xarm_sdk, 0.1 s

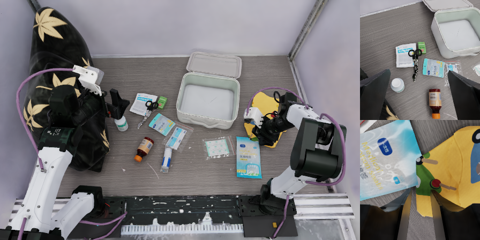R 259 -333 30, 14 39 -91, 91 -42 -3, 31. L 300 213 288, 83 -47 -30, -46 -88 11, 90. Camera -170 -2 949, 50 0 -87, -1 -100 -1
right.set_servo_cartesian([258.7, -333.2, 29.7, -177.9, -24.5, 64.6])
right.set_gripper_position(295)
left.set_servo_cartesian([300.1, 213.2, 288.1, 159.3, -71.4, -7.8])
left.set_gripper_position(850)

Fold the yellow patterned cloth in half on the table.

right.set_servo_cartesian([253.4, -331.1, 21.8, -177.5, -24.5, 64.5])
right.set_gripper_position(285)
left.set_servo_cartesian([300.2, 213.2, 288.2, 159.3, -71.4, -7.8])
